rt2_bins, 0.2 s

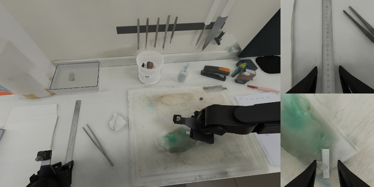R 334 -196 32, 1 0 -100, 96 -29 1, 38. L 230 294 19, 58 5 -82, 9 -100 0, 40. Base. Camera 219 27 543, 51 -2 -86, -2 -100 1

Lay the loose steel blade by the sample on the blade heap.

0 128 126 123 127 128 128 158 128 128 128 128 128 128 148 128 128 128
